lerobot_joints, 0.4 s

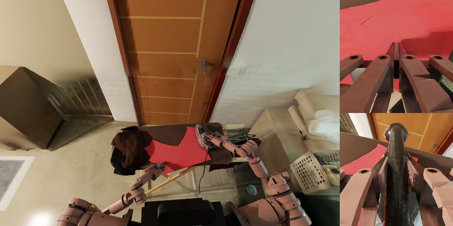R joints -78 60 95 -127 35 76 16, 536 -275 119, 76 30 -57, 35 -94 -1, 25. L joints -82 -102 156 -120 36 74 -29, 368 59 19, 58 -50 -64, -65 -76 0, 0. Camera -58 46 1129, 62 -4 -78, -7 -100 -1
{"right_j1.pos": -78.2, "right_j2.pos": 59.8, "right_j3.pos": 94.8, "right_j4.pos": -127.3, "right_j5.pos": 35.3, "right_j6.pos": 76.5, "right_j7.pos": 16.2, "right_grip.pos": 30, "left_j1.pos": -82.5, "left_j2.pos": -102.0, "left_j3.pos": 155.6, "left_j4.pos": -119.8, "left_j5.pos": 36.3, "left_j6.pos": 74.1, "left_j7.pos": -29.2, "left_grip.pos": 0}

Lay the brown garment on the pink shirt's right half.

{"right_j1.pos": -87.5, "right_j2.pos": 47.3, "right_j3.pos": 113.9, "right_j4.pos": -134.0, "right_j5.pos": 50.1, "right_j6.pos": 79.6, "right_j7.pos": 21.1, "right_grip.pos": 0, "left_j1.pos": -89.2, "left_j2.pos": -109.4, "left_j3.pos": 156.5, "left_j4.pos": -131.9, "left_j5.pos": 34.5, "left_j6.pos": 94.9, "left_j7.pos": -20.3, "left_grip.pos": 0}
